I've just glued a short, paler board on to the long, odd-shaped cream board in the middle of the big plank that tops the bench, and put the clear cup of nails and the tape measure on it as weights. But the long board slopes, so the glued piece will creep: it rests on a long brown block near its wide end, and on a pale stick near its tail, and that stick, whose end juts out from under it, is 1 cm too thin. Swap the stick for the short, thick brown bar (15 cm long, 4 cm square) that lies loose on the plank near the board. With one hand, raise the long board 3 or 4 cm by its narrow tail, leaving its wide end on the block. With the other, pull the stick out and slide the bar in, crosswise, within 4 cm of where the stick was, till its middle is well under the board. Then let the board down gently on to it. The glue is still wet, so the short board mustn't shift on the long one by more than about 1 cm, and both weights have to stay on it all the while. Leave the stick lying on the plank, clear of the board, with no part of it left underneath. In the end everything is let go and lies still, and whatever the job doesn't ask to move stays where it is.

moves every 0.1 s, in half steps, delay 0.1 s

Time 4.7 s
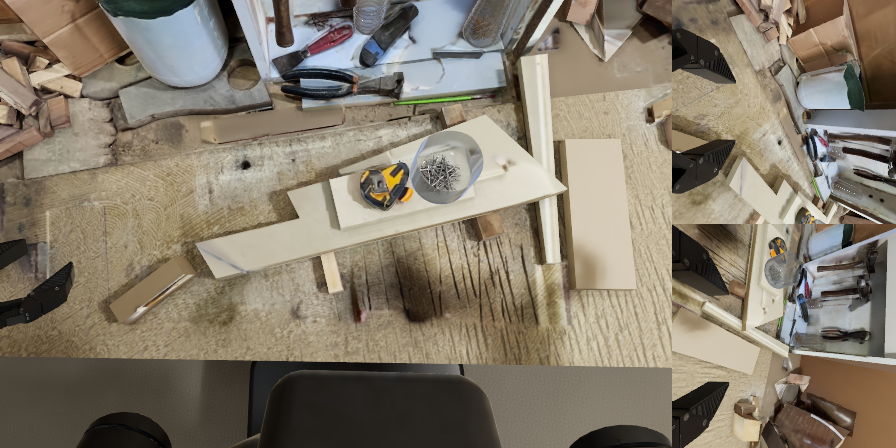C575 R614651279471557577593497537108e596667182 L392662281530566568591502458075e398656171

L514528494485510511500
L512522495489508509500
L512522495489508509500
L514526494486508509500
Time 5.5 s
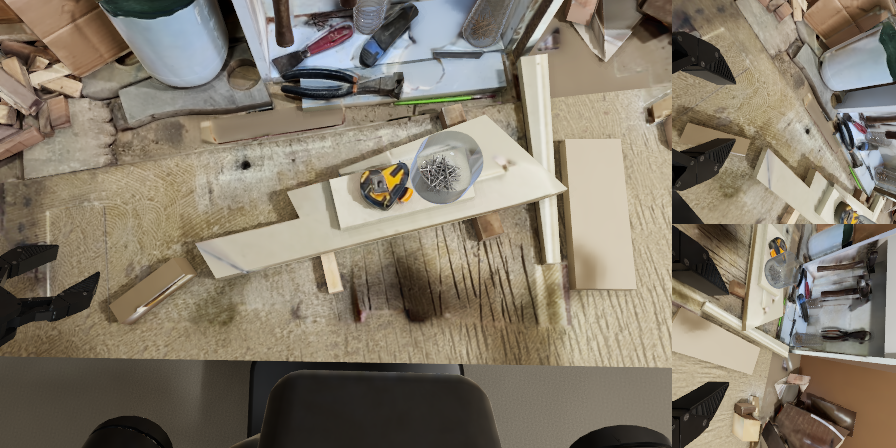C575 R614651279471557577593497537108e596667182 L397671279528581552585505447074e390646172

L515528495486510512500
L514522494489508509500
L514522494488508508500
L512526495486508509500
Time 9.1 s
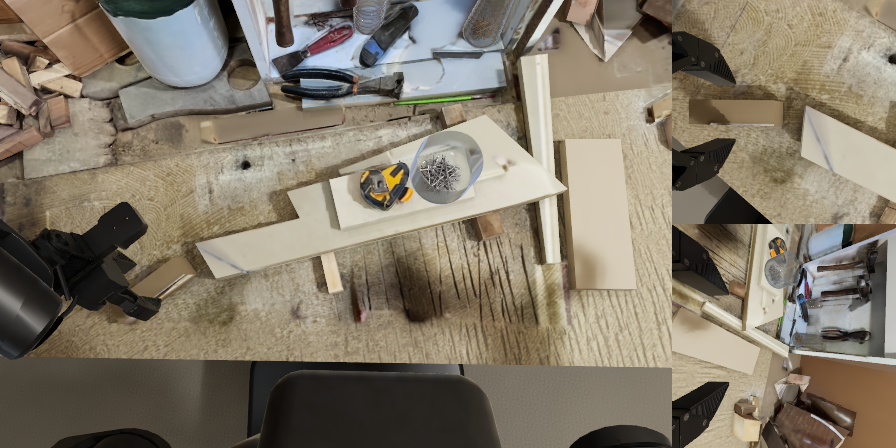C575 R614651279471557577593497537108e596667182 L410697273503600502562500422074e368618212

L501504501
hold
hold
hold
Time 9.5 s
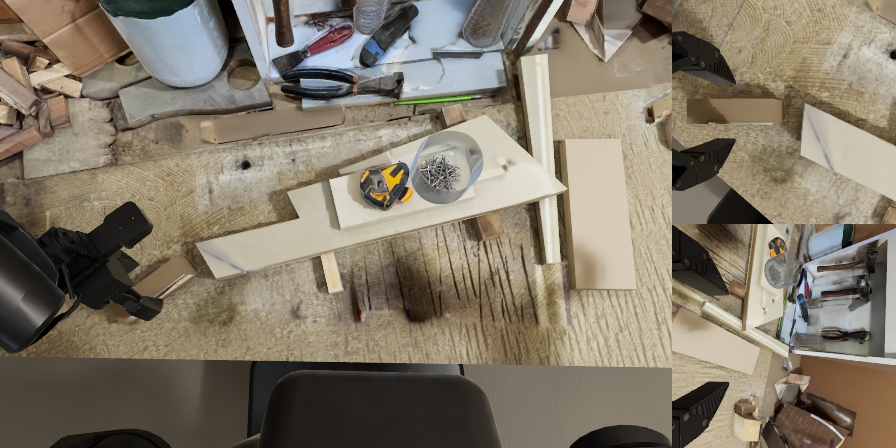C575 R614651279471557577593497537108e596667182 L411698273502600501562500421074e368617214

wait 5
L500508500
L500514500
L503518497
L504518498
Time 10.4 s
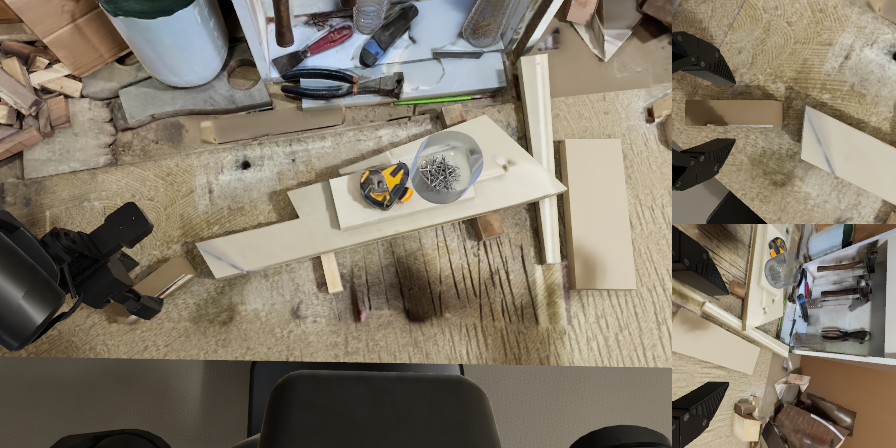C575 R614651279471557577593497537108e596667182 L410700273501600501562500421074e368617214

L503510500
L501508501
L501512501
L503512500
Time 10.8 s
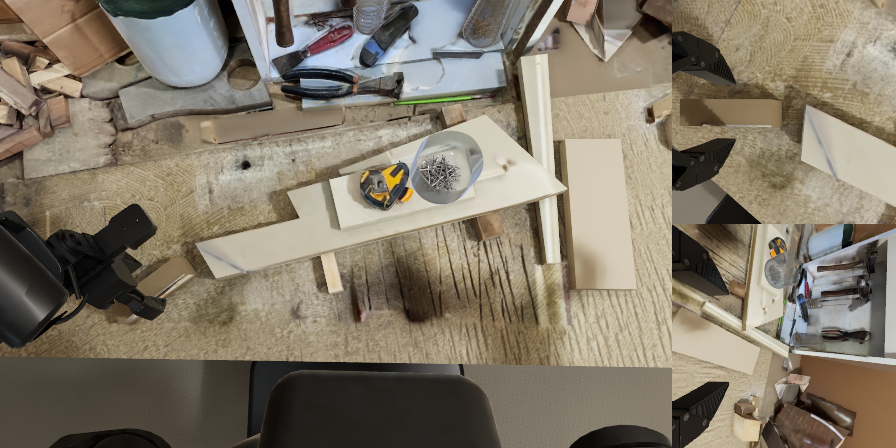C575 R614651279471557577593497537108e596667182 L410702273501600501562500421074e368617215

L504510498
L503510500
L501510501
L501508501e499488504
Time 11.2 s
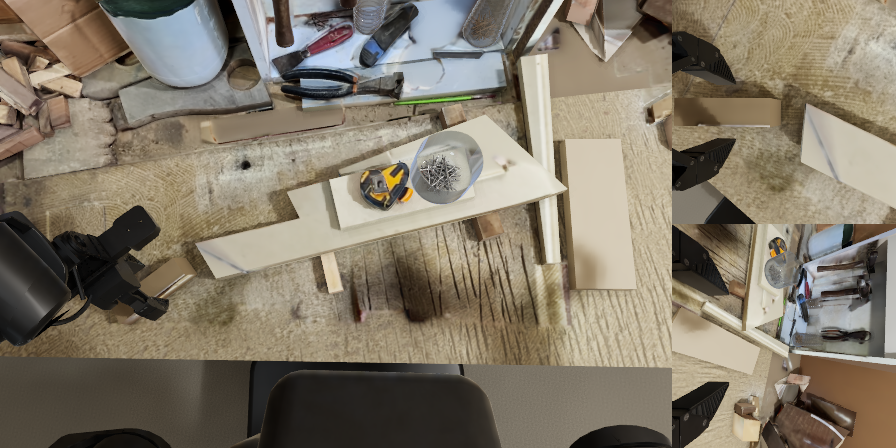C575 R614651279471557577593497537108e596667182 L410704274501600501562500421074e368617215

L501508499500502500500e499488504
L500506500
L503508497
L503506500
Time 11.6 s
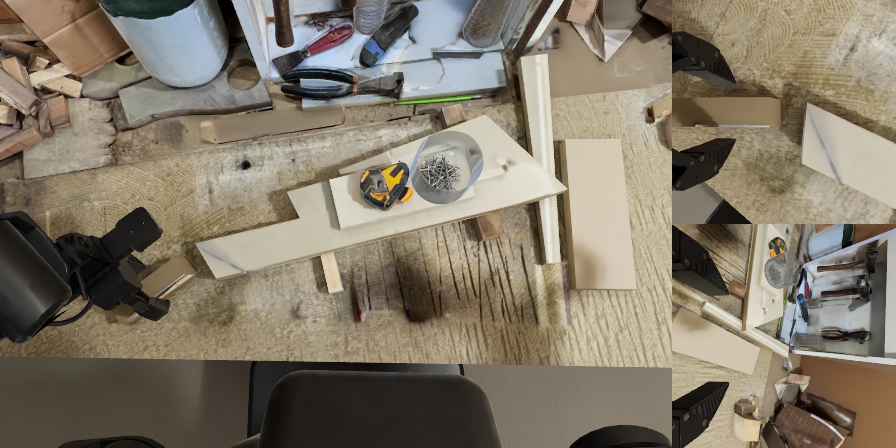C575 R614651279471557577593497537108e596667182 L411705273501600501561500421074e368616216

L501506499
L501506499
L501508499
L503508500
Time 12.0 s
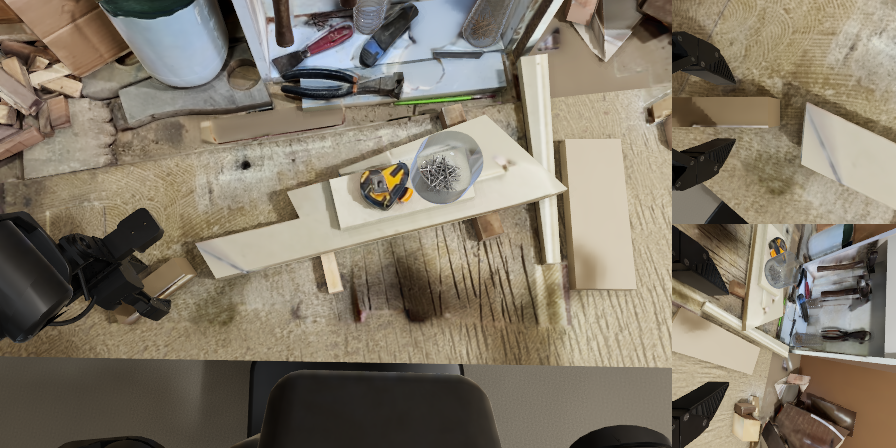C575 R614651279471557577593497537108e596667182 L411706274501600502561501421074e368616216

L503506500
L501506499
L501506499
L500508500
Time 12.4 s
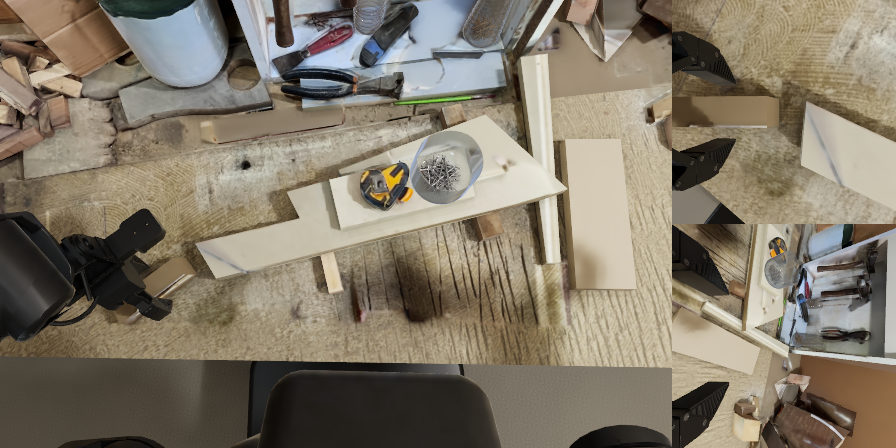C575 R614651279471557577593497537108e596667182 L411707274501600501561500421074e368616216

L500506500499502499460
L501502499499502499460
L503500497500500500460
L503500500500500500460
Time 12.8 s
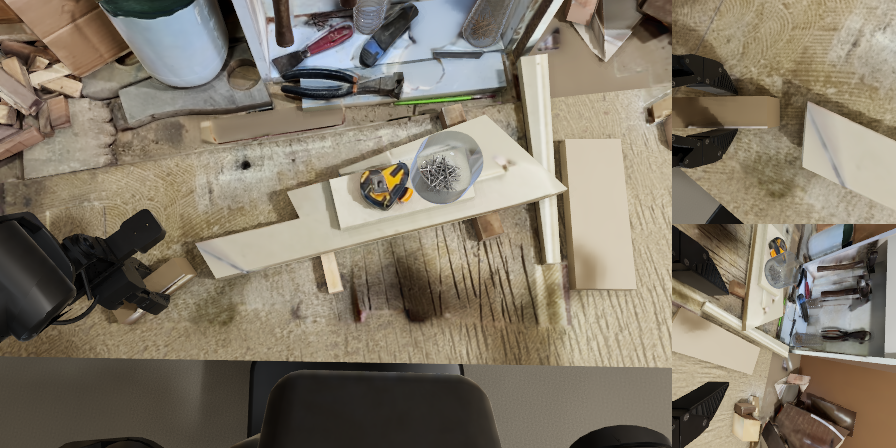C575 R614651279471557577593497537108e596667182 L411708273501600501561500421043e368616216

L501500501500500500461
L501500501500500500461
L500500500500500500461
hold
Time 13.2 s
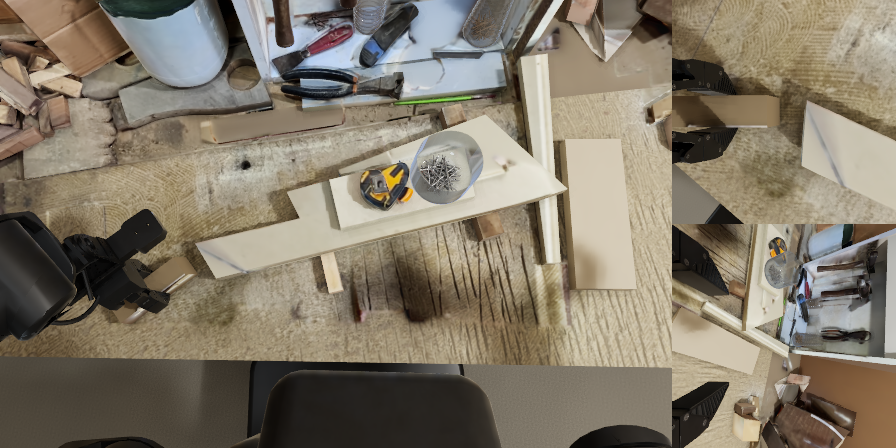C575 R614651279471557577593497537108e596667182 L411708274501600501561500421040e368616216

hold
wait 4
L500468500
L500436500
L500418508
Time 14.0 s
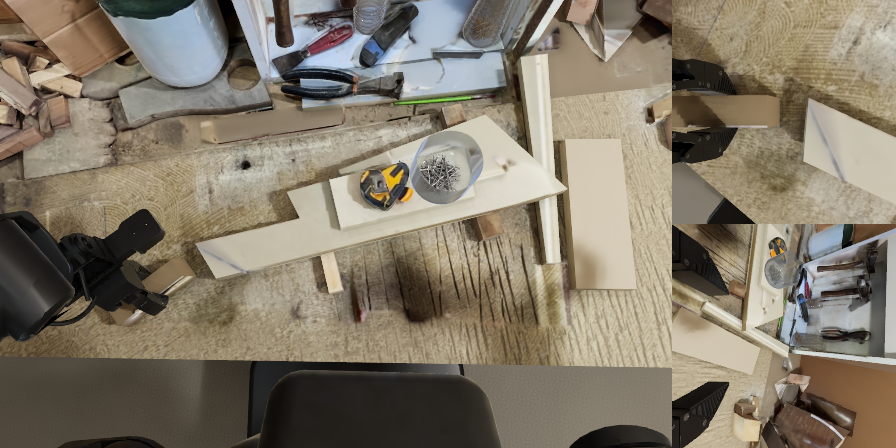C575 R614651279471557577593497537108e596667182 L411705272502600499561498421040e368615216

L500418508
L500450508
L497482503
hold
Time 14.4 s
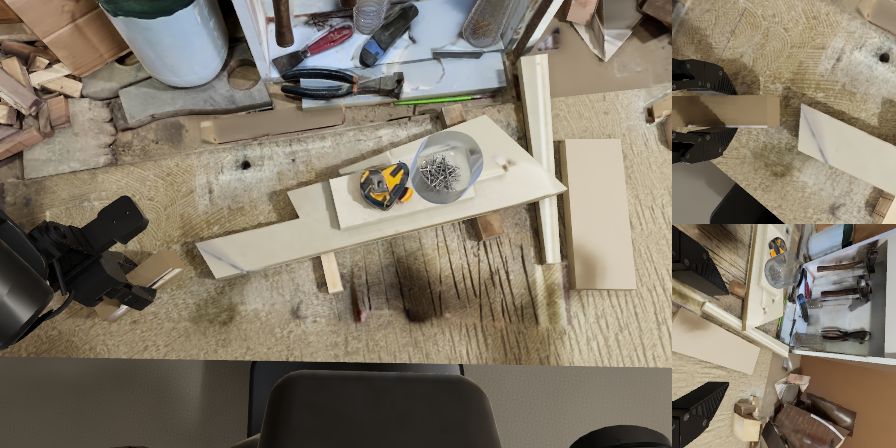C575 R614651279471557577593497537108e596667182 L411693273502600501561500420040e367612215

hold
hold
hold
R494506500497494497460 L510498498500494500490
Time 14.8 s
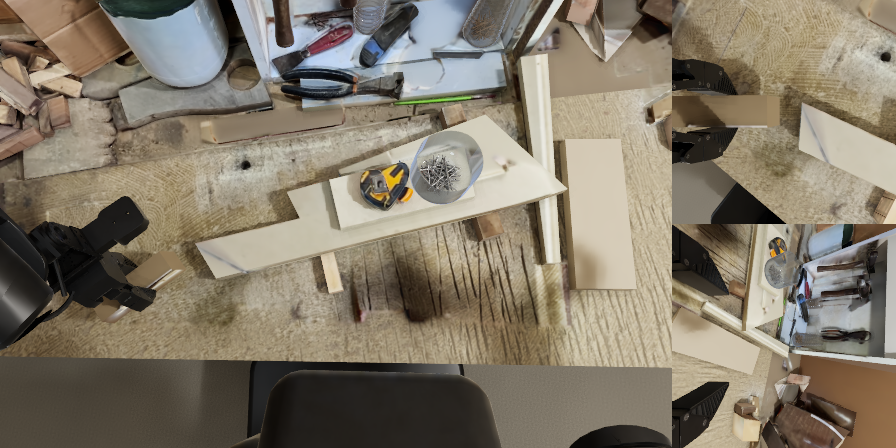C575 R614651279471557577593497537108e597666182 L411692273501600501561500420040e367611216

R486510501496488496460 L522498493500486500490
R482514500494486495460 L522496496501484501490
R480518501494484495473e515474471 L521498495501482501490
R477520501493482493489e521466465 L522500493500482500490
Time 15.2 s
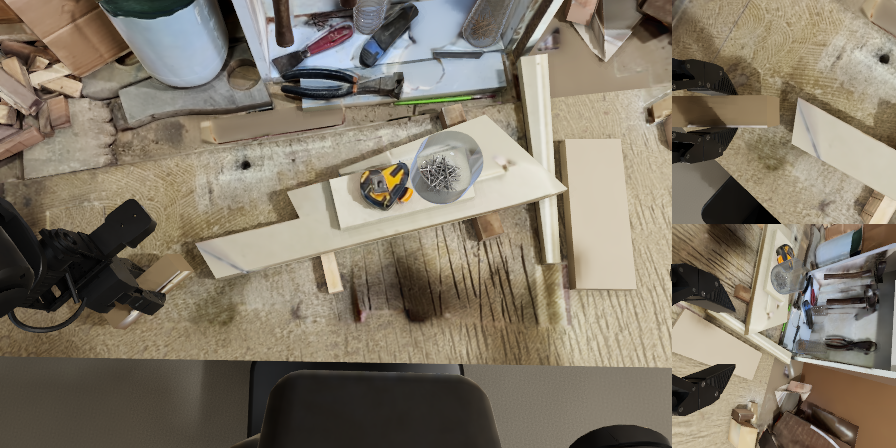C575 R611652280467560573589495545069e598665181 L416692271502600501567500426040e368609219

R484520497491484492500 L522500493500484500490
R486516498493486493500 L520500496500488500490
R482516500493484496500 L519502493500486500490
R479518500491482495500e527462476 L524502492500484500490
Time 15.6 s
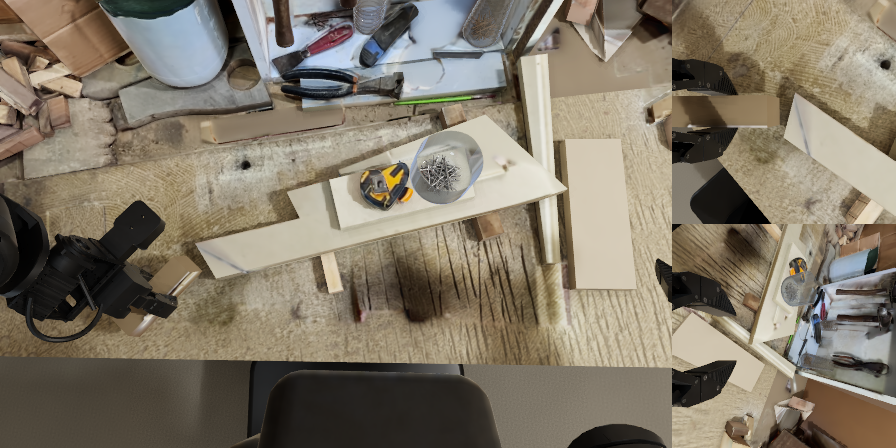C575 R607655280462565566584493555062e601660176 L420692270501600502575500433040e368610221

R476520500491482492500e530456473 L525502487497484500490
R486518495491486492500 L521502489497488500490
R483518498494484495500 L521504489500488500490
R480518501491482495500 L525502487500486500490
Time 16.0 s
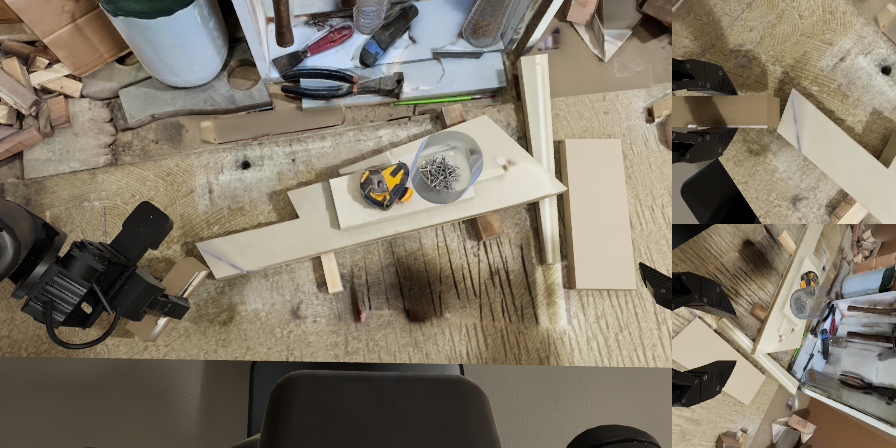C575 R603659280458570558576492564062e606654173 L425692268501600502581500442040e368611222

R479520500490482493500e531462493 L527502482499484499490
R483516501493484493500e525462490 L523502486499488499490
R484518497493484493500 L522502485499488501490
R482520500493484493500 L525502487500486500490
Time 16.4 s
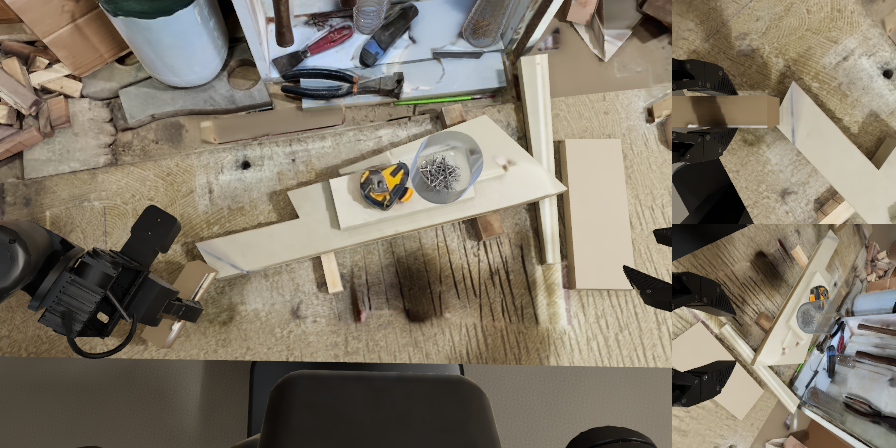C575 R599662280455574549567493573062e611648173 L430692266501600502587500450040e368611221

R477520498493482493500 L529502483499486499490
R482516500494484495500 L522500485499488499490
R482516500493484493500e527464506 L523502486500488500490
R482518500493484493500e530458508 L523502486500486500490
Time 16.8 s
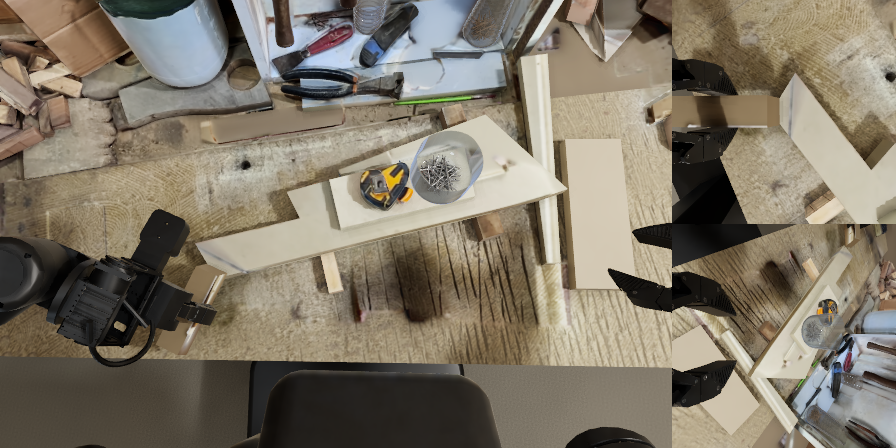C575 R595665280453578541558493581062e615644175 L435692264501600502591500459040e368611220

R480520498491482492500 L530502481499486499490
R483516498491486495500 L523500486497488500490
R482514500493484493500 L523500486497488500490
R479516500493482493500 L526500486500486500490
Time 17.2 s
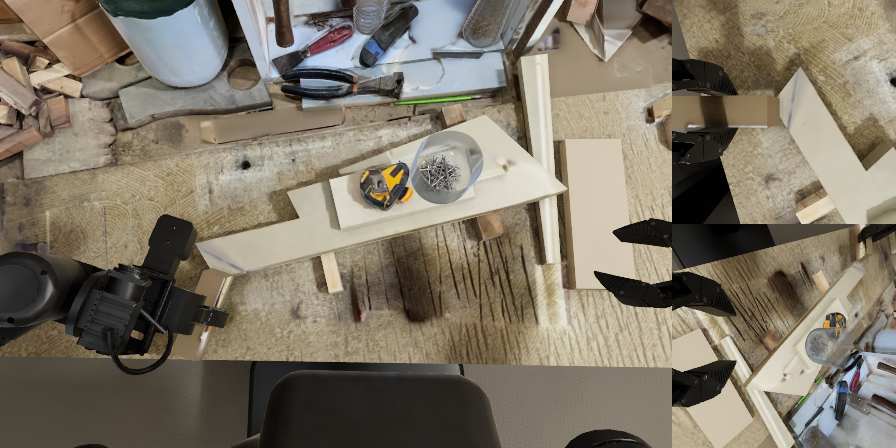C575 R591668280452582531548495587062e620638177 L439692262500600502595500469040e368611220

R477518498493480493500 L530502481500486500490
R483514498494484495500 L526502483499488499490
R484512499494486495500e522470520 L526502486499488499490
R482512500493486493500e524466524 L528502487500486500490
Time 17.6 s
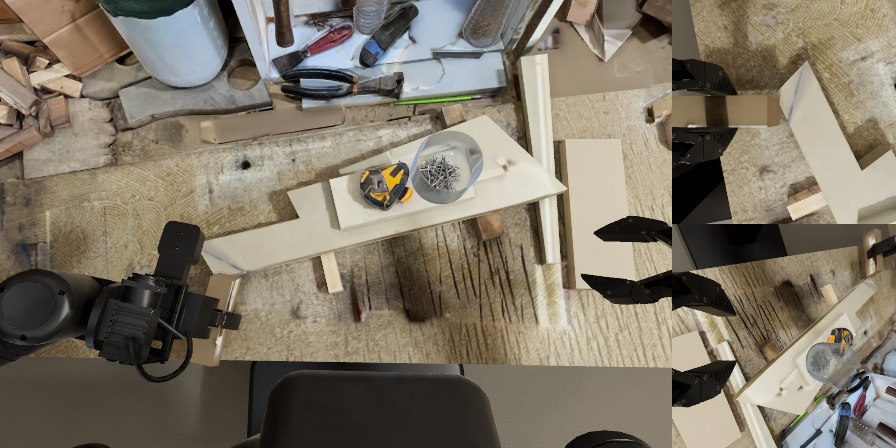C575 R587670280453585522537497593062e624634182 L444692260500600502598500479040e368613221

R481512497493486493500 L530502484499484499490
R484510499494488495500 L525502485499488499490
R482510500496494496500 L525502487500488500490
R479512500497498494500 L529504489500484500490
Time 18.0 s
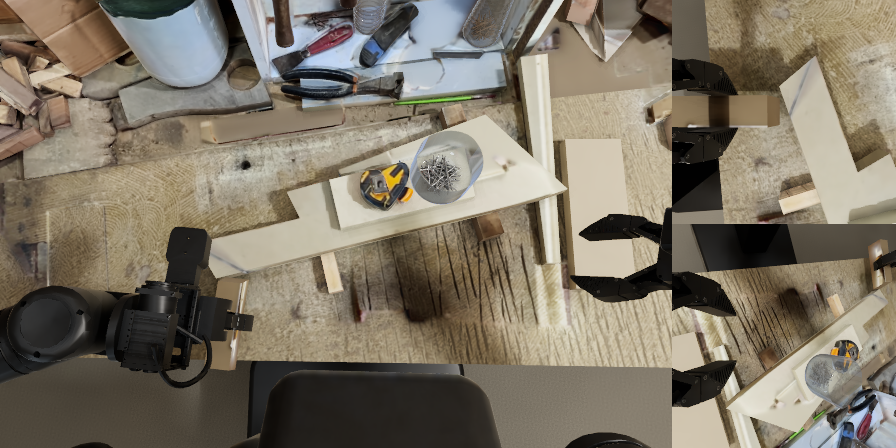C575 R584672280455588515530499596062e628629187 L449693258500600502599500490040e368615224

R474512499497498494500 L533506487499482499490
R477508498 L526504489499486499490
R477506498498498496500 L525506490499488499490
R473508500 L525508493500486500490
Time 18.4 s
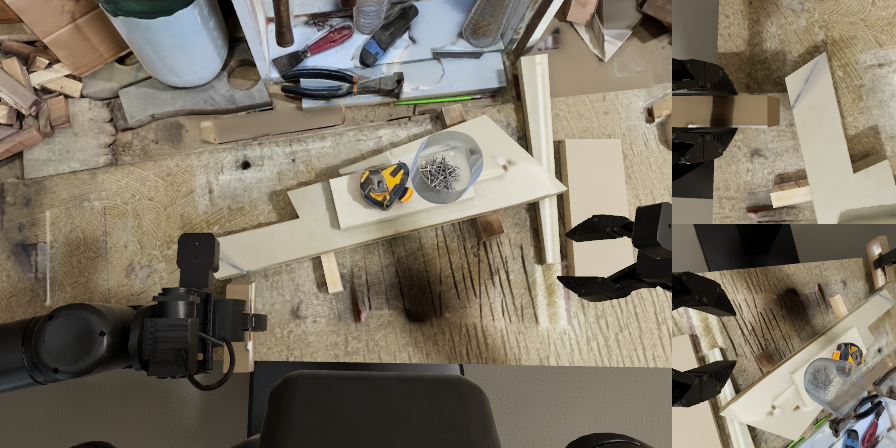C575 R580675280458590513529500596062e630627190 L454694257500600502600500502040e370620228

R469510499498500496500 L531508490499486499490
R477508498498500496500 L526506489499490499490
R474506499500500494500 L524510494499488499490
R473506500498500493500 L527512497499486499490
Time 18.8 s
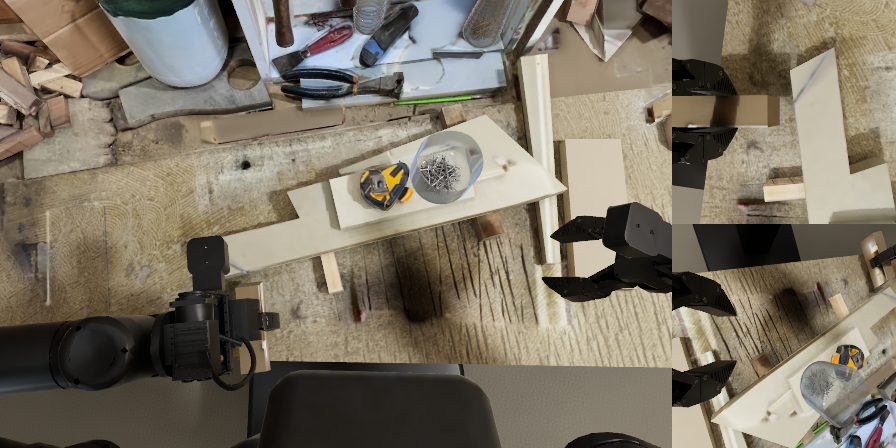C575 R575676280461591512530500595062e631626195 L459695257499600502599500512040e372626234

R469506499497500494500 L530512497499486499490
R476504500 L521510497500490500490
R474502499498500496500 L518512500499488501490
R473504500500500494500 L521514503500486500490
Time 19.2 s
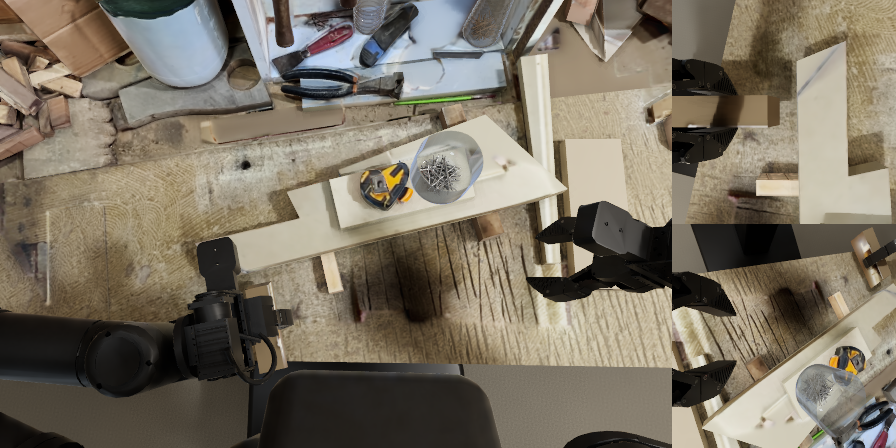C575 R570678280464592511532501595062e633624202 L464698257500600502598500522040e377629244

R470504500501498493500 L523516507500486500490
R476504500e508468542 L517514502499488501490
R477502501498500496500e507458546 L519514506500488500490
R477504501497502494500 L519516506500486500490
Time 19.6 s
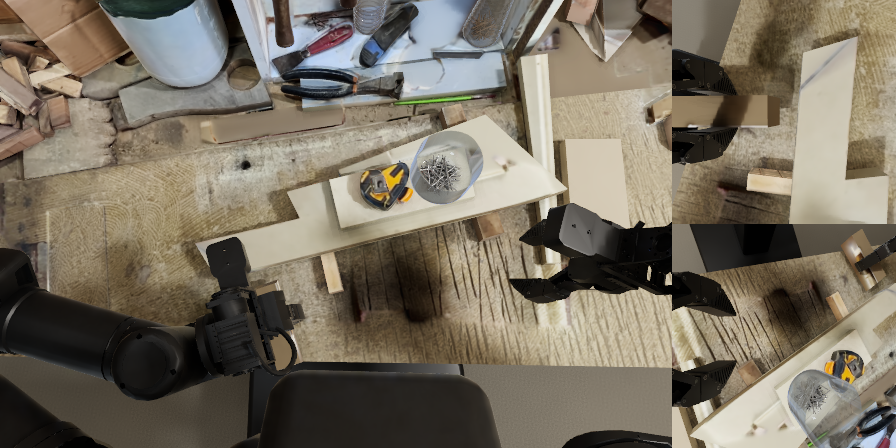C575 R564679280466594511532500595062e634619210 L468700258500600502595500532040e383630254

R476502503498502493500 L520518507500484500490e547502556
R482500505500500494500 L517514505500488500490e542494549
R482502505500500494500 L512510505501492501490
R477506501500502494500 L509510505500492503490
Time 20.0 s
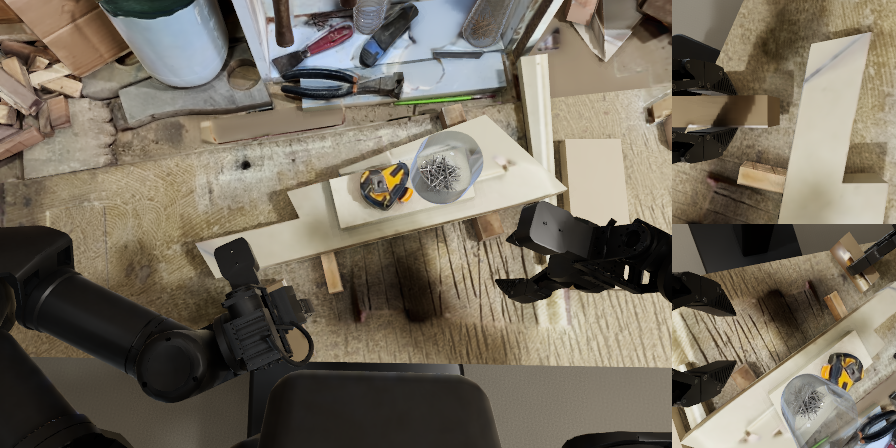C575 R559680280470595510533500594062e635608220 L472703259500600502591500541040e391630263

R479506500498502493500 L510510504499492501490
R482506500497500494500 L510510504500492500490e529486531
R484506499497500494500 L507508504e524474530
R484506499 L502504504
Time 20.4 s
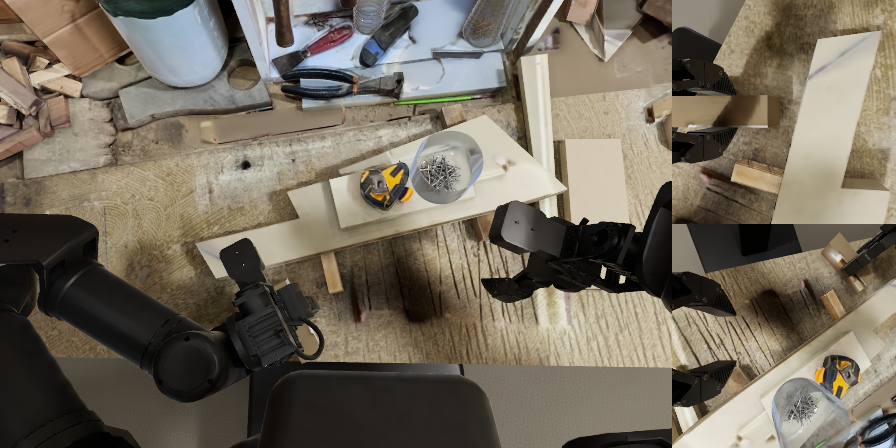C575 R554681280473596510534500594062e632596229 L474705260499600501589500546040e396630268

R484506499498500496500 L500502503
R486504498498502496500 L501504501e509476514
R487504499 L500504503e512470519
R489504501498500496500 L499500504
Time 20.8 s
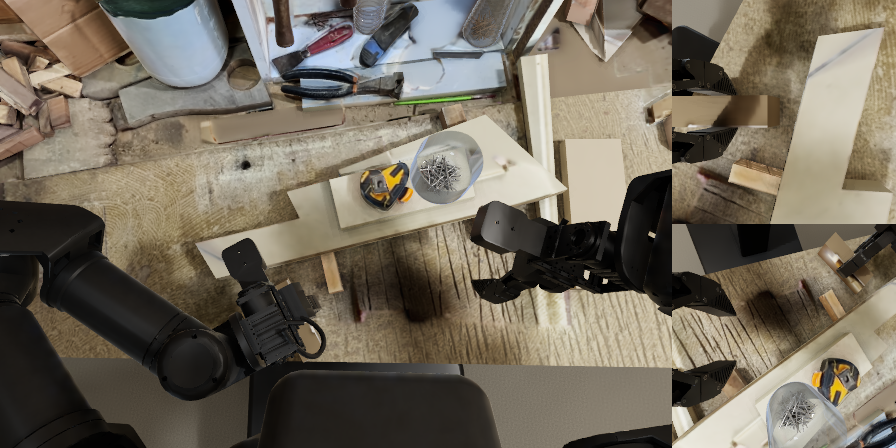C575 R551682280476597509535500594062e629589235 L474706260499600501589501546040e399627271

R492504500 L500500503
R492502500 L503502500
R492502500 L501502501e511478512
R492502500499502499500 L499504501e511474512
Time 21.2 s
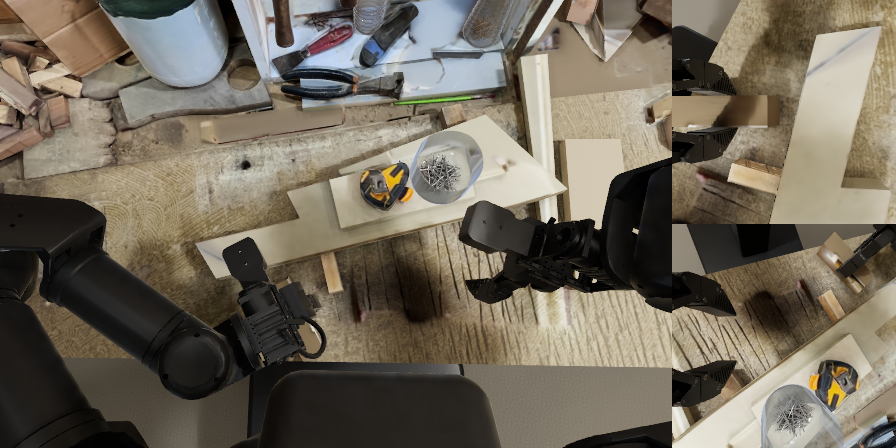C575 R549682280477597508534500594062e627586239 L474707261499600501589501546040e400625272

R493502499 L499500504
R494502500
R494502500
R493502502500500497500 L500502500
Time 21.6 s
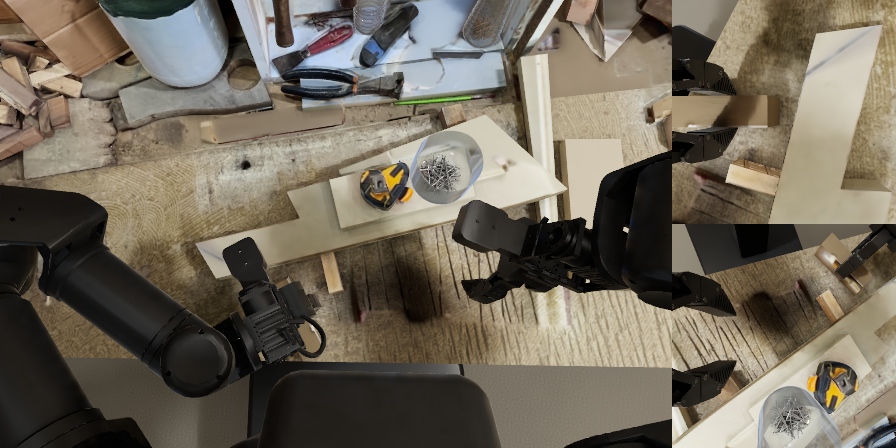C575 R548683279478597508535500594062e625584241 L474707261499600502589501546040e401622274

R494502500 Le505484507
R494502500 Le506482508
R494502500
R494500500 L500502500
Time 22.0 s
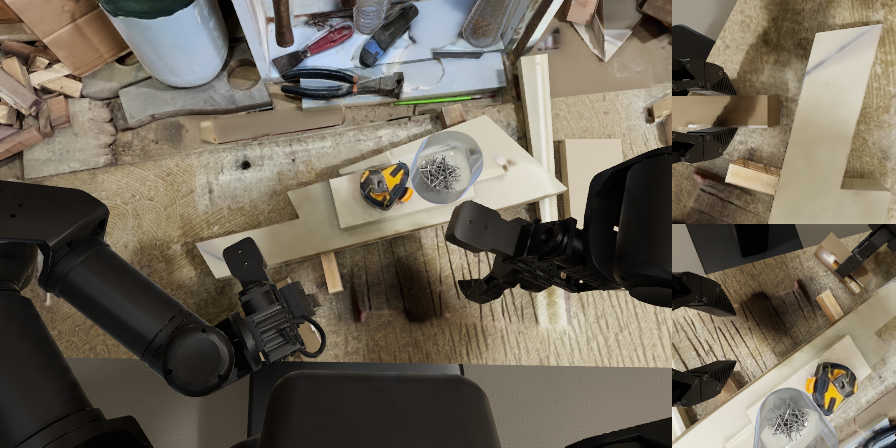C575 R547683279479597508535500594062e623582243 L474707261499600502589500546040e402621275

R494500500
R496502502499500499500 L499504501
R496502502
R494502500
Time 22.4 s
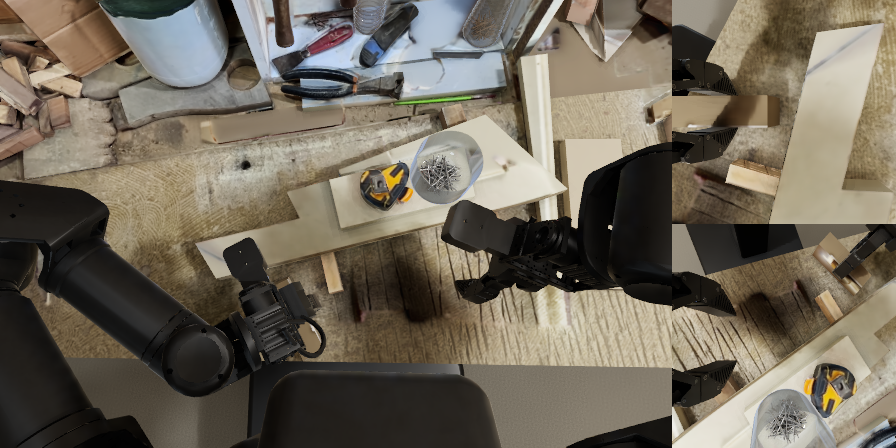C575 R546683279479598508535500594062e622581244 L474708261499600502589500546040e402621275

R494502500501502499500 L499502501
R496500499 Le504488504
L499502501500500500519e504488504
L500500503501500499519
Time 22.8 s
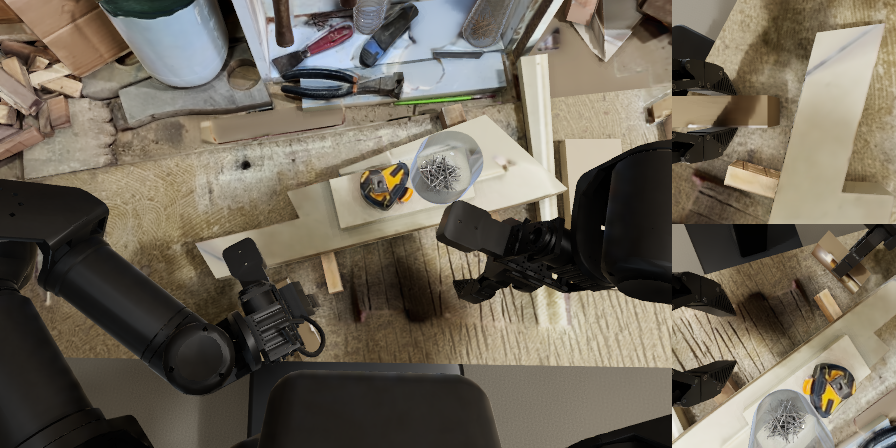C575 R545683279480598508536499593062e621580246 L474708261499600502589500546040e402620275

L500500497500500500517
L500502497500500500508
hold
hold
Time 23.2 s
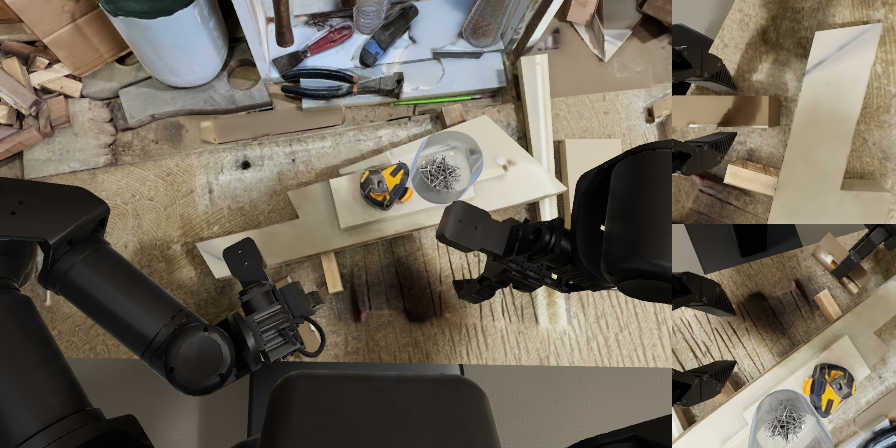C575 R545683279480598508536499593062e621580246 L474708261499600502589500546057e403620275

hold
hold
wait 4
R494502500499502499500 L500488500
R492504500499504499500 L500476500
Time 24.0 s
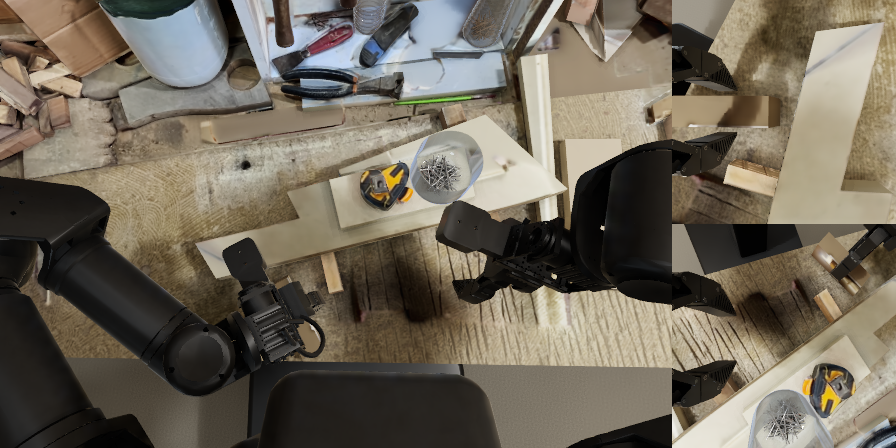C575 R545683279480598508536500593062e621580246 L474708261499600502589500546057e403619275

R490504502499506499500 L501468501
R492504500499506499500 L500468503
R490504502499506499500 L502468504
R493502502 L503476503
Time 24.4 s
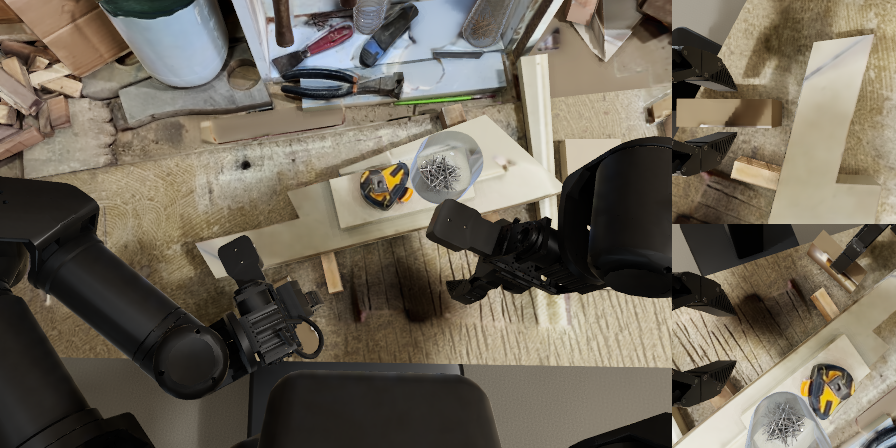C575 R542684279481598508540500592062e618578249 L474702261499600502589500546057e401617275

R490504502499506499500 L500476506501504499540
R486504501499510499500 L492474509501510499540
R482506500499510499500 L491472513504512498540
R484506499499508499500 L491474510504510498524
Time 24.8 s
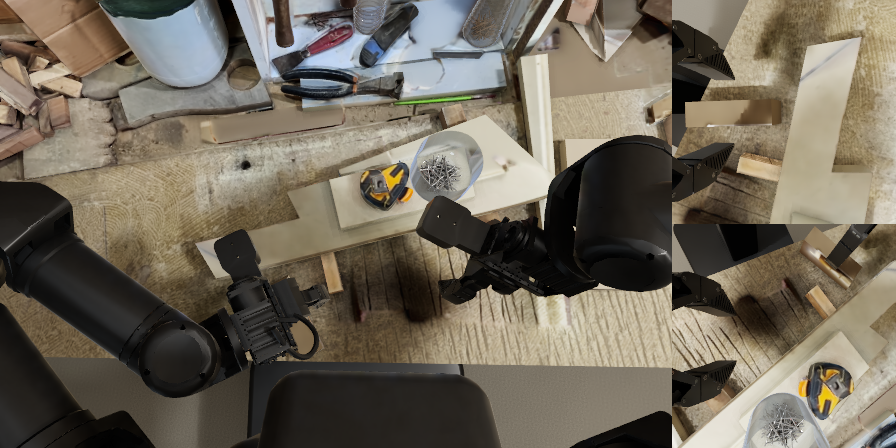C575 R540684279482598508544501590062e615576252 L473698262500600502591499541090e397613272

R482508500499512499500 L488484511504518498512
R476508500497514497500 L484492515506524497500
R479508500497512497500 L484496518507520498500
R477506501499512499500 L481498518507522498500e459472453
